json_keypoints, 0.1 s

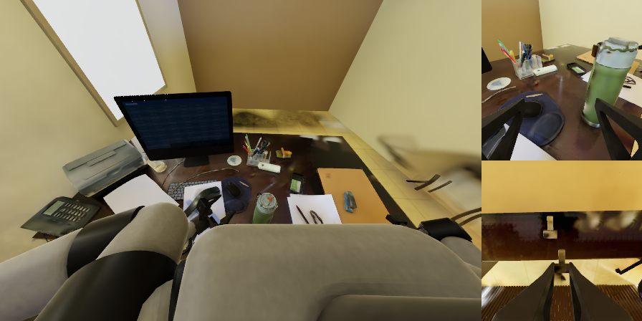R 177 -560 47, 3 0 -100, -8 -100 -1, 19. L 308 112 180, 67 -74 -11, -74 -67 1, 89. Base. Camera 62 60 683, 70 -1 -72, -1 -100 1
{"right": {"points": [174.0, -560.3, 167.3, 178.8, -540.7, 47.4, 175.9, -579.1, 47.2]}, "left": {"points": [227.8, 200.1, 192.5, 267.4, 75.1, 179.8, 348.1, 148.0, 179.2]}, "base": [0.0, 0.0, 0.000]}

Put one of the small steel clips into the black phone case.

{"right": {"points": [174.9, -560.8, 168.3, 179.3, -546.5, 48.4, 177.2, -574.5, 48.3]}, "left": {"points": [227.7, 200.1, 192.4, 266.7, 74.6, 179.7, 348.3, 148.2, 179.0]}, "base": [0.0, 0.0, -0.001]}
